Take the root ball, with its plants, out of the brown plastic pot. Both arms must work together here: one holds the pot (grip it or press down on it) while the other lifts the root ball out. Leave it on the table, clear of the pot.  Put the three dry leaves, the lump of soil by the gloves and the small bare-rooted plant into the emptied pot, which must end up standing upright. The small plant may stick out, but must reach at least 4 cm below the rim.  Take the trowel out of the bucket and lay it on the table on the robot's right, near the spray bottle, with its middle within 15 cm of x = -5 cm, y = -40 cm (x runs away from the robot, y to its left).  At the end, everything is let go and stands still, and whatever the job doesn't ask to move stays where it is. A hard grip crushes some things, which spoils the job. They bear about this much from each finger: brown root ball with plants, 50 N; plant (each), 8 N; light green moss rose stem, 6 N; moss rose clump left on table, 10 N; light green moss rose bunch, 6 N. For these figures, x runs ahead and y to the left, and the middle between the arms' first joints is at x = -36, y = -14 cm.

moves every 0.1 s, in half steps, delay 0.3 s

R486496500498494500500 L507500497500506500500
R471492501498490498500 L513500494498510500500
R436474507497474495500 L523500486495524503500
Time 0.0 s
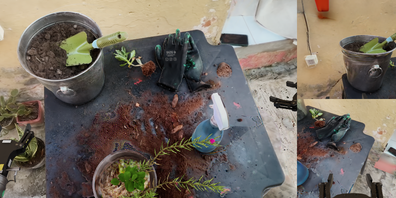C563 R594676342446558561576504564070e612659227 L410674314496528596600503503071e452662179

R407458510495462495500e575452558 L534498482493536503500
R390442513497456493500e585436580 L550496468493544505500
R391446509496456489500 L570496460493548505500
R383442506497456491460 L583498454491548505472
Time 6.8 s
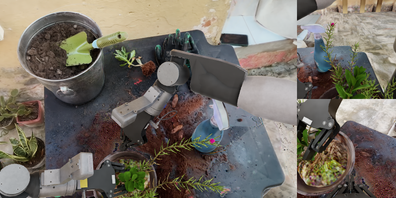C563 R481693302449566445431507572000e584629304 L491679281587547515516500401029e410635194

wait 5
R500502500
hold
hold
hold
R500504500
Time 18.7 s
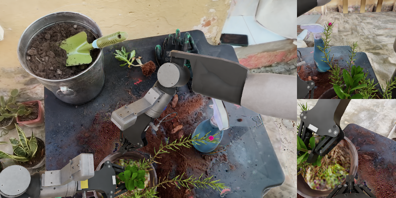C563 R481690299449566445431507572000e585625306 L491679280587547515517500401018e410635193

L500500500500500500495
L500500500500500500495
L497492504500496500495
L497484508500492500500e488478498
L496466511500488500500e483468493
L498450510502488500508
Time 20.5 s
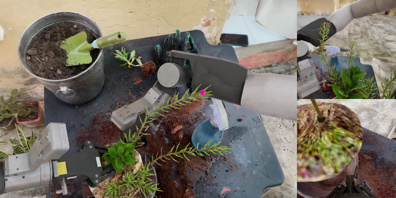C563 R481690299449566445431507572000e585625305 L486647285584548526530499404017e402618191

L504492499
L505492497
L504494499
L502496498
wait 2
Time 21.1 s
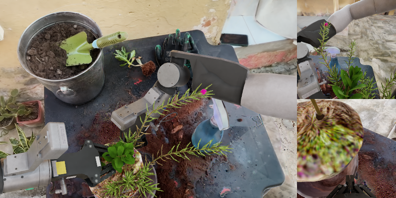C563 R481690299449566445431507572000e585625305 L487646285584547525529500404017e402617191

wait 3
R506490509 L500500500500498500500
R515482519502498500500
R536468549506494501500
R550454576510490502500
R553454589516486501500
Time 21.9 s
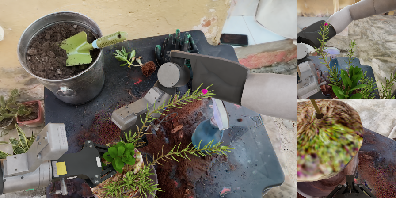C563 R482690300450566444430507571000e586625306 L487646284585547526529500404017e402617191

R548458586520482500500e495442517
R535474569527478497537e480438519 L508500503
R524490557534472492537 L515500505502502500500
R526490561537470488529 L522498514502512500500
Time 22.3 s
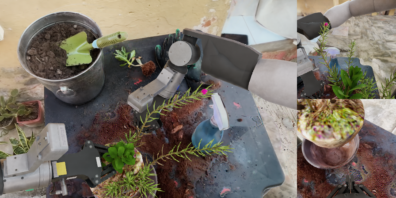C563 R492684312456570444423503564000e587619307 L487646284584547526529500404017e402617191

R529486576539472487510 L524498523500520500500
R544482599542474483500 L535494545500524498500
R552480609544476483500 L541494554500530498500
R556484611544476483500 L565492560503530496500
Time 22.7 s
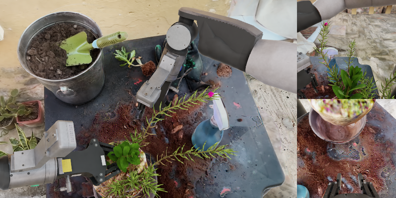C563 R500684324472585455412497548036e582609310 L489646286585548521524500403017e404623197

R553488603541474485500 L580492563502526498500e533512636
R539492576537474488500e492450499 L590494552500516500500e529498611
R527492554532476489500e496444497 L590498544
R521492532521482485500 L577502526500494500500
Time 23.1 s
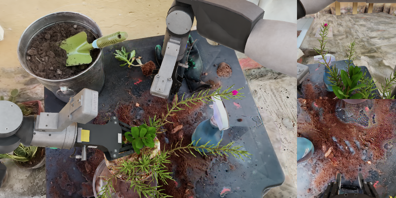C563 R513683347493598482404498527037e578598311 L502646297588547502503500400017e410636221

R510492514508490487500 L565504511500484498500
R501492504494498487500 L552510495500474500500e505520481
R498490500485504483500e421500496 L550512482500470500500e506528467
R492512501488504488500e426506495 L544516469498474500500
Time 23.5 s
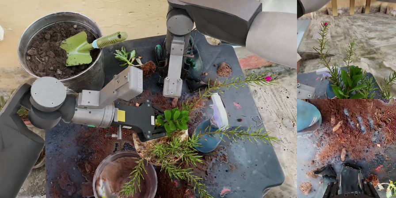C563 R518684355503600497401504515037e574592311 L516647304588547507507500400017e416638233

R498528510497500491500 L543516465498476498500
R505564505506498503500 L552520460500488498500
R508596499514498511500 L561530454500502498500
R522606488512496514500 L556556457500516500500
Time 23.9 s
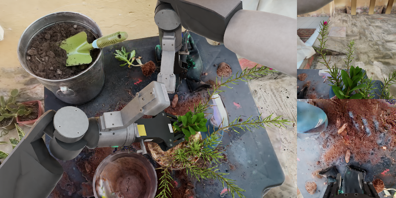C563 R519686355512599489402514517037e566594311 L525650302584548526529501404017e418644228

R528602481509494516500 L547574464500526500500
R519572485504498511500 L529594475498526500500
R508546487499498506500 L517598483498524500500
R494516497 L508588487498516502500
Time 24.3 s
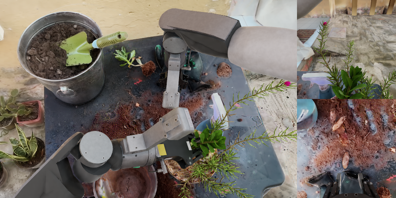C563 R521706356503600500401503515037e570598311 L535660294586547519520501402017e422648226

R496504497e510514500 L506572489498510502500
R496496501e512510500 L506546491
R492496499 L505530493
R494494501 L505512495500502500532
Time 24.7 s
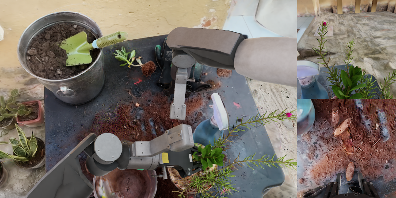C563 R523712354501600500401501514037e573602312 L537675292588547509509501400017e423649227

R496494501 L503510496500500500532
R495494503 L500508498500500502521e507508495
R495494503 L498510498500500502505
R498496502 L498508498
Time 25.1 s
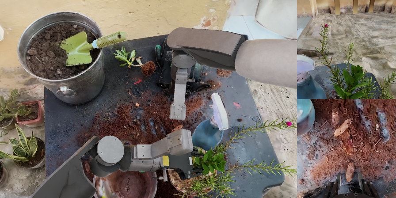C563 R523713354501600500401501514037e574603311 L538679291589546507507501400044e424650226

L498510498
L498510498
L498506500
hold
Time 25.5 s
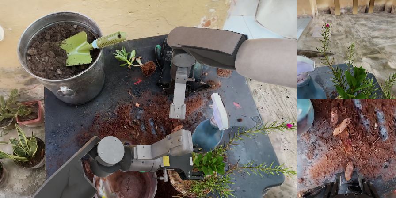C563 R523712354500600500401500514037e574603311 L538679291589546507507501400048e424651226

L488496498
L476488498
L445474501500498500500
L422462503500496500500
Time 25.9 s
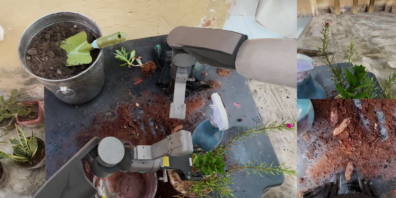C563 R522712354500600500401500514037e574603311 L537680290588547507507501400048e423650225

L405474522502484502500
L403486534502474500500
L390492536500470500500
L380490534500470500500
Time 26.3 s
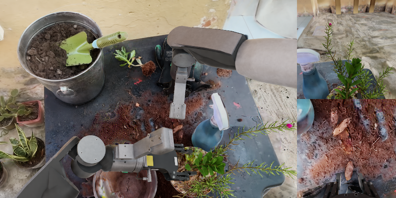C563 R522712354500600500401500514037e574603311 L526675291588547509510500401048e418646220

L375490539500470502500
L377490539500470502500e477464445
L377492543500468502500e484468453
L377494543500468500500
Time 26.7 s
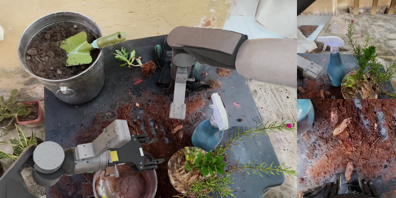C563 R522712354500600500401500514037e574603311 L501673299584547528532500405048e409637208

L375496543500470502500
L374496545500470502500
L375494543502472500500
L375492541502474500500
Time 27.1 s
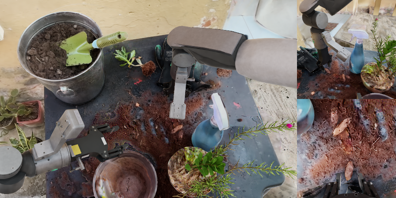C563 R522712354500600500401500514037e574603311 L480671306577547543549499413048e406631200

L384492536500480502500
L397488533500484502500
L427488524502488500500
L453490516502492500500e502506500
